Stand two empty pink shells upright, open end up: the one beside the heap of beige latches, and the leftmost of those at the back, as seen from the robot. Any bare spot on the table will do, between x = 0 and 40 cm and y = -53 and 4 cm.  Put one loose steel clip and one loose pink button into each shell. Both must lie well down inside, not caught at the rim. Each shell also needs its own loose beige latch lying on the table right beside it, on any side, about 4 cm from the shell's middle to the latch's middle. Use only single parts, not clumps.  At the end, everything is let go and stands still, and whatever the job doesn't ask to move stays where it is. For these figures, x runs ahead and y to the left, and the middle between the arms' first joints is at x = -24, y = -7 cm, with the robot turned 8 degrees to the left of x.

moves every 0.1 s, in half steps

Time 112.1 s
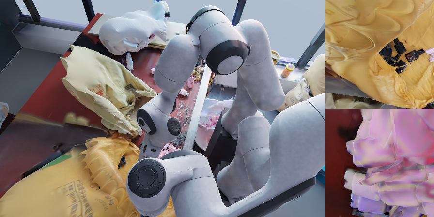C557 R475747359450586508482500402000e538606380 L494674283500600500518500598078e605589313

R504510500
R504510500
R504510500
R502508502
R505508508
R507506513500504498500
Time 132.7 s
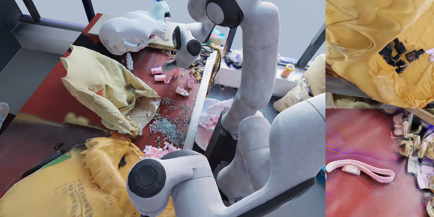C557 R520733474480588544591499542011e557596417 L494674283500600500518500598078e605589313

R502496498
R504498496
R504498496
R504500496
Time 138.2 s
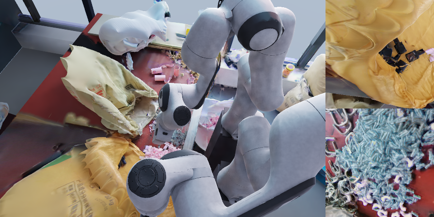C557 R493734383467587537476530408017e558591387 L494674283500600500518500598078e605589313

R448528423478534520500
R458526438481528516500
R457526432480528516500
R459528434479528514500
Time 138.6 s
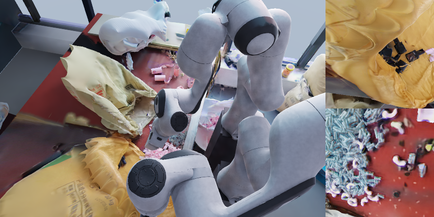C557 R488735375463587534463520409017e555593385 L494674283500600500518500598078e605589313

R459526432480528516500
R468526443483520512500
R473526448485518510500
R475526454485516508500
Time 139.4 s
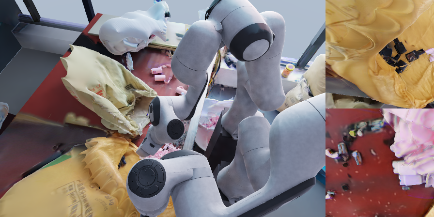C557 R482736366460586530448506415017e551596382 L494674283500600500518500598078e605589313

R482522462488512505500
R482522462488512505500
R484522465490510505500
R487522471492506503500
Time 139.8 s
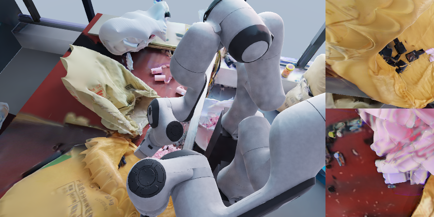C557 R480736364459586529445502416017e550596381 L494674283500600500518500598078e605589313

R490522477494504501500
R492522479494504501500
R492520481494504501500
R492520481494504501500
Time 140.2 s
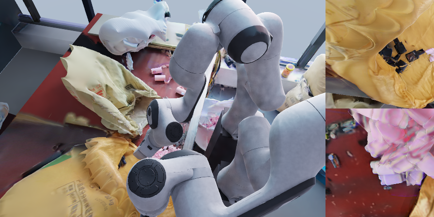C557 R480736363459586529444502417017e550597381 L494674283500600500518500598078e605589313

R494518482
R495514486
R497508492
hold
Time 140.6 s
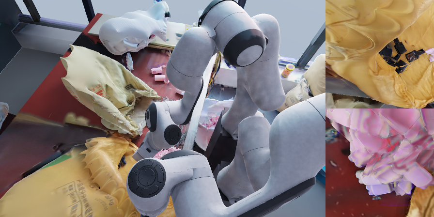C557 R479739361459587528443500418017e547599380 L494674283500600500518500598078e605589313

hold
R500494502
R500494504
R500494504
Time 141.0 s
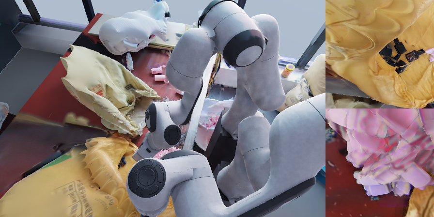C557 R479739360459587528443500418017e547599380 L494674283500600500518500598078e605589313

R500494504
R502494504
R502494504
R502494504
R502496504
R502496504
R502498504
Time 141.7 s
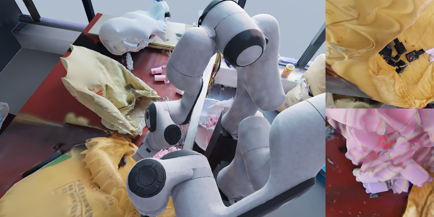C557 R479739360459587528444499417017e547599380 L494674283500600500518500598078e605589313

R504498504
R504500504
R504500502
hold
hold
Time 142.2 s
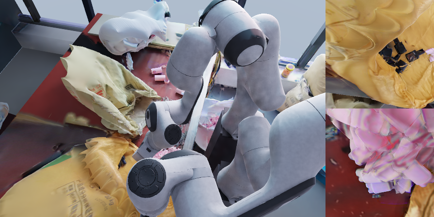C557 R479738361459587528444500417017e547598380 L494674283500600500518500598078e605589313

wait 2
R502512500500500500484
R502522498500500500484
R504530498
R502536498
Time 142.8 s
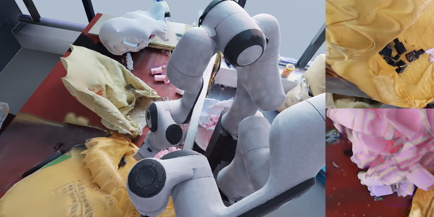C557 R480739361458587528444499417000e547599380 L494674283500600500518500598078e605589313

R502538496
R497538494
R493538495
R489538493
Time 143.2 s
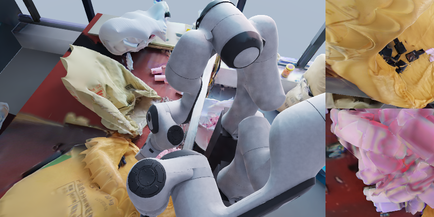C557 R482742361459587528444499417000e545600380 L494674283500600500518500598078e605589313

R487534491
R485528491
R485524491
R485520491
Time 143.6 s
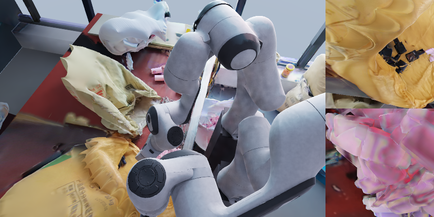C557 R482744361459587527443500418000e544601379 L494674283500600500518500598078e605589313

R485518491
R485516491
R487516493
R491512495
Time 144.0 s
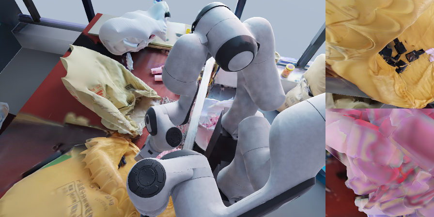C557 R480746361459587527443499418000e542602379 L494674283500600500518500598078e605589313

R495508494
R498502496
hold
R500494502
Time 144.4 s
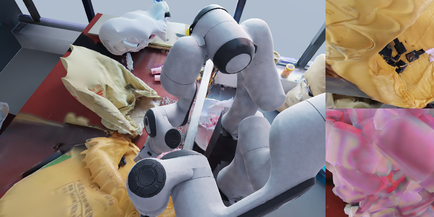C557 R480747360459587527444499417000e541604378 L494674283500600500518500598078e605589313

R502494504
R502494504
R502494504
R502494502
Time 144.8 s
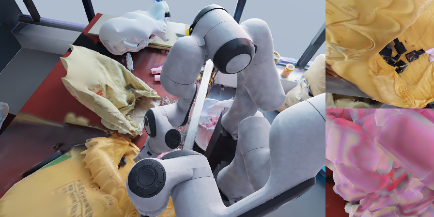C557 R480747360459587528444500417000e541604378 L494674283500600500518500598078e605589313

R504494502
R504496502
R504496502
R504500502
R506504501
R506508501
R506512501
R504510502
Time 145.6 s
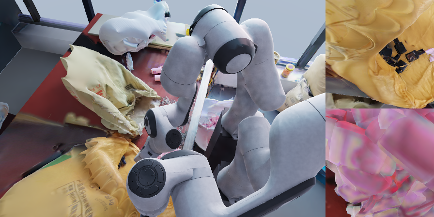C557 R480747360458587528444499417000e541604378 L494674283500600500518500598078e605589313

R504510502
R502510502
R502510500
R502508500
R502508500
R505508506500498498500
R507508511500496498500
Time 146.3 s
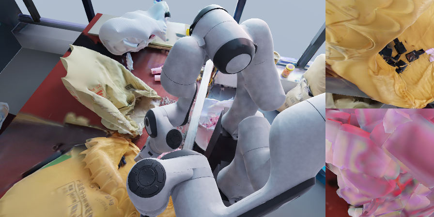C557 R480747360458586528444500417000e541604378 L494674283500600500518500598078e605589313

R508506517500494498500
R506506523500492498500
R509504525500488498500
R511504529498486498500
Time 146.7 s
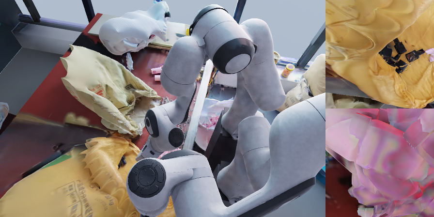C557 R480747362455585527449500414000e541604378 L494674283500600500518500598078e605589313

R513504531498482496500
R515504533497480494500
R517504532497474492500
R517504532497472492500
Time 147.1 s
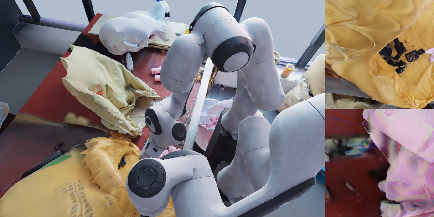C557 R481747365451585521460500408000e541603380 L494674283500600500518500598078e605589313

R519504532497468492500
R519504532497464492500
R519504530497460492500
R519504526497458492500
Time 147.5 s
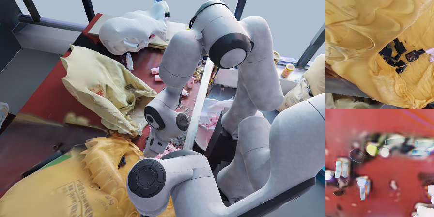C557 R482747368448585511480500402000e540603383 L494674283500600500518500598078e605589313

R519504524497456492500
R516504522497456492500
R516504520497454492500
R514504519499454492500
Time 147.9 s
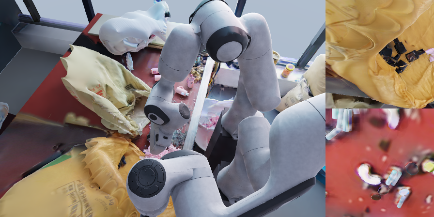C557 R483747371447585498504500400000e540603390 L494674283500600500518500598078e605589313

R512504519499452492500e486518620
R510506517499452492500e488530660
R508506517501462492500e490528640
R506508520501474494500e492526605
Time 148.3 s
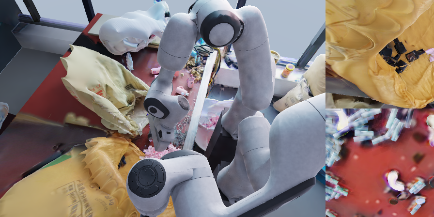C557 R484747371449586489522500402000e539604402 L494674283500600500518500598078e605589313

R505508514499486494500
R504506500499490494500
R503502492500492496500
R501500492500494496500
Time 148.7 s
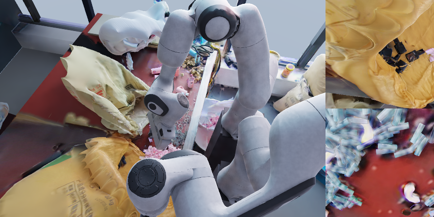C557 R485748373451586487527500404000e539606409 L494674283500600500518500598078e605589313

R500486498
R498474504e519492530
R497468506500514498500e524486524
R497466508500528498500
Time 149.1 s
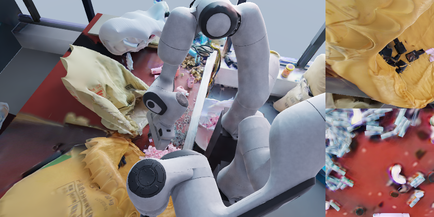C557 R484745371452586486526499403000e540606411 L494674283500600500518500598078e605589313

R503474508502540498500
R507476505504548500500
R509478507506552501500
R509480509508556503500
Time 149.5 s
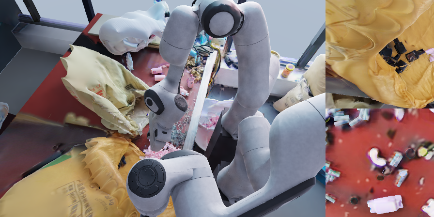C557 R483743370452588494505496400000e542604410 L494674283500600500518500598078e605589313

R509482513508558503500
R510482517508560503500
R510482519508560503500
R510484519508562503500
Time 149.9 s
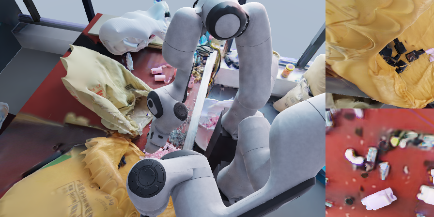C557 R483742370453588506482497402000e543602406 L494674283500600500518500598078e605589313

R512484519509562505500
R512484517509562505500
R512484517509562505500
R512484517506564503500
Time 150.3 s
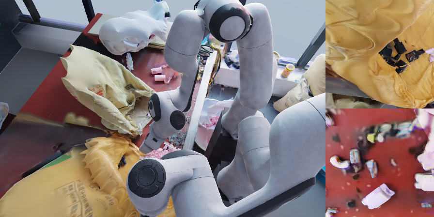C557 R483742371458588521452498412000e544601402 L494674283500600500518500598078e605589313

R514484515506564503500
R514484515507562505500
R513484513507546505500
R511486513507530505500
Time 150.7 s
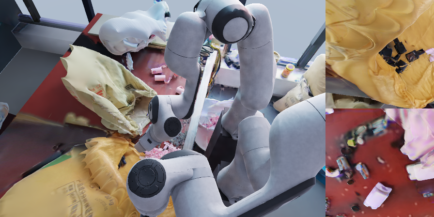C557 R483741371465588531432499426000e544600400 L494674283500600500518500598078e605589313

R509486513507518505500
R507488513506512503500
R507488513506510503500
R507488513508510503500
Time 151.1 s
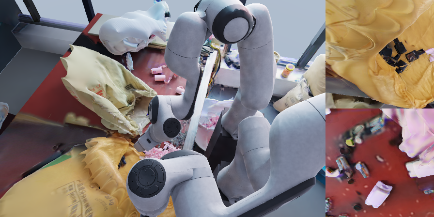C557 R483741371466588533430499429000e544600399 L494674283500600500518500598078e605589313

R509488511506508503500
R509490507504504504500
R507494505
R504498504
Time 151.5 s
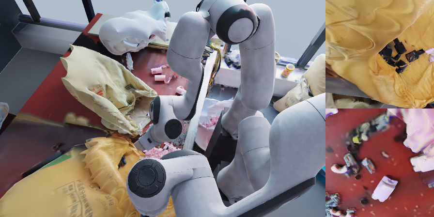C557 R485739372465587536428499431000e546598398 L494674283500600500518500598078e605589313

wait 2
R498504500
R498504498
R498504498
R498504498
R498504498
R498504498
R498504498
R495518492500496498528
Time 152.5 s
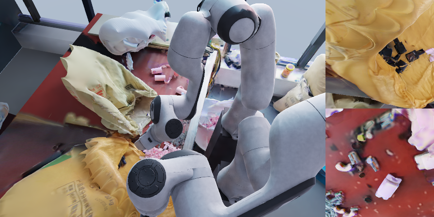C557 R485739373465586536428500431003e546598398 L494674283500600500518500598078e605589313

R493530489500494498528
R491536487500494498523
R489540489
R487538491
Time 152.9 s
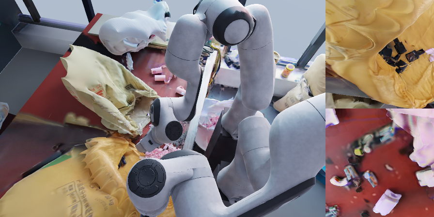C557 R485743372466587535429501429028e544600398 L494674283500600500518500598078e605589313

R485530495
R485522495
R488512497
R488508497
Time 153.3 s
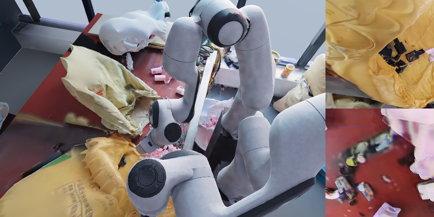C557 R485745371466587535429501429027e541603399 L494674283500600500518500598078e605589313

R490504497
R490508499
R492512499
R496516500
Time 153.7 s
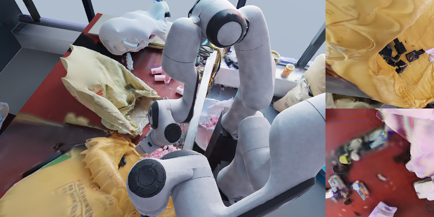C557 R484746371465587535429500429027e540603399 L494674283500600500518500598078e605589313

R498518500
R500516500
R498514498
R498512498
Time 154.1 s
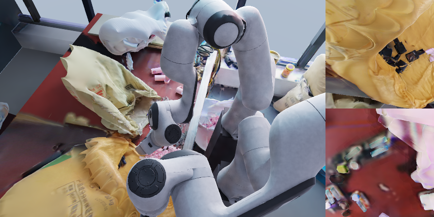C557 R484748371465587535429500429027e539604399 L494674283500600500518500598078e605589313

R496510498
R498506500
R498504500
hold
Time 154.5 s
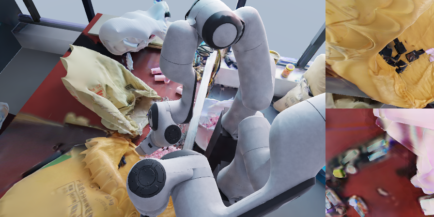C557 R484749371465587535429500429027e538605399 L494674283500600500518500598078e605589313

hold
hold
hold
hold
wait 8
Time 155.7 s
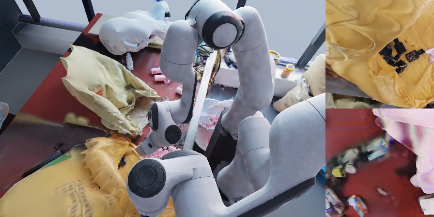C557 R484749371465587535429500429027e538605399 L494674283500600500518500598078e605589313

R498502500500498500481
R498502500500498500481
R498502498498498500492
R498502496
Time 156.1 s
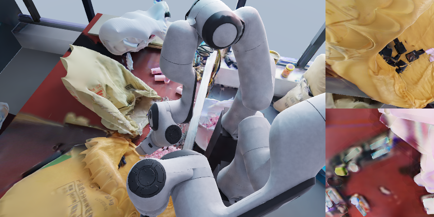C557 R484749371464586536430500429011e538605399 L494674283500600500518500598078e605589313

R498502496
R498502498
R498502498
R498502498
R498502498
R498502498
R498502498
R498502498
R498502498
R498502498
R498502498
R498502498
R498502498
R498502498
R498502498
R500490498
R500476500498500498500
R507470513501492488500
R517464526502484478500
R530462541503476468500
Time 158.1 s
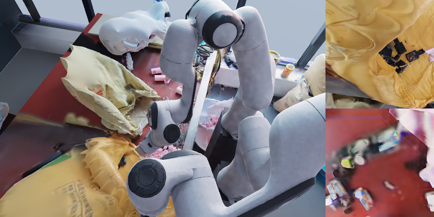C557 R484748372467588535433505426011e539605400 L494674283500600500518500598078e605589313

R537458553502472462500
R546458560504470457500
R552456561504468455500
R554456559504466455500
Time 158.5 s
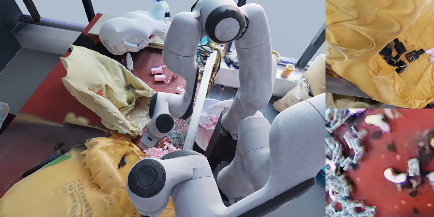C557 R488746381481592535447521418011e542602404 L494674283500600500518500598078e605589313

R556456559502464456500
R556456561502464456500
R559456562500466456500
R563454570500466456500
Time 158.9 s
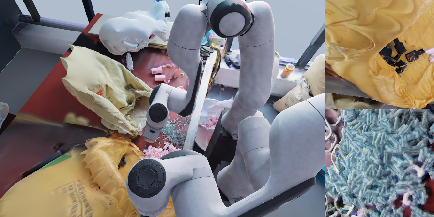C557 R492744388495594535464531412011e546599406 L494674283500600500518500598078e605589313

R568452580500468456500
R556458561501476470500
R559458562499478472500
R561458566499476470500
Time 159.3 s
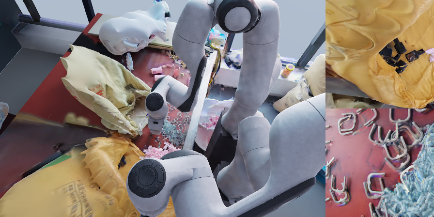C557 R499741400509593535484536408011e552596408 L494674283500600500518500598078e605589313

R558460559499480472500
R559458568497480470500
R561458572495478470500
R559458566495480472500
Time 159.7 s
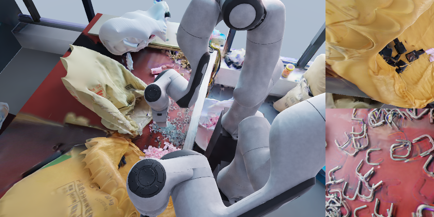C557 R504739408519592535497536407011e556594409 L494674283500600500518500598078e605589313

R563458572493480473500
R566458574491478473500
R565458572489478473500
R566458576487478475500
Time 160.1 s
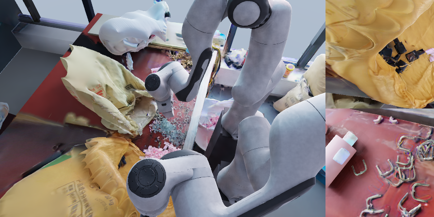C557 R511736420529590534514531406011e561592409 L494674283500600500518500598078e605589313

R568458578483478476500
R566460576484480478500
R568460580480480480500
R566462576480480480500
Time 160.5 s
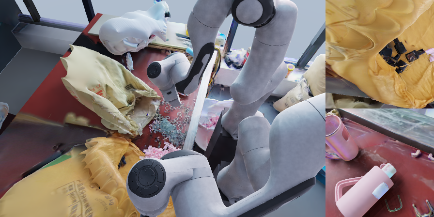C557 R518733432537588530527521406011e566590410 L494674283500600500518500598078e605589313

R563462570478480482500
R551468549485484487500
R544470540485486491500
R541472530487488493500
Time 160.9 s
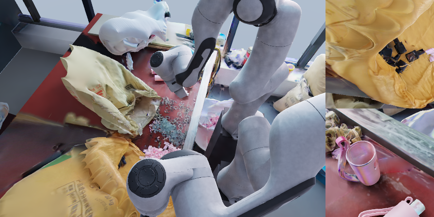C557 R524731441541588526535511407011e569589410 L494674283500600500518500598078e605589313

R539472528487490493500
R537472524487492495500
R534474521489494495500
R530474517492494497500
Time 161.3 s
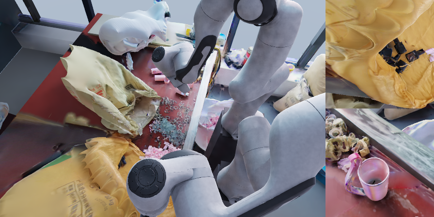C557 R527730446543587523540505408011e570589410 L494674283500600500518500598078e605589313

R528476515492494497500
R525476514492496497500
R523476514492496499500
R521476512492498499500
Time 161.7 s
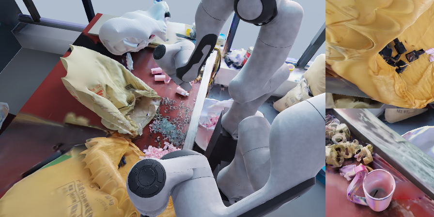C557 R529730448544587522542502409011e571589410 L494674283500600500518500598078e605589313

R517476508494498501500
R515478505
R510478501
R510478501
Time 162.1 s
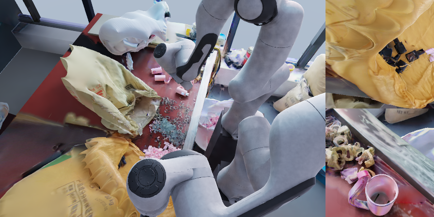C557 R530729449545587522543500410011e571589410 L494674283500600500518500598078e605589313

R510480499
R510480499
R510480499
R510484497
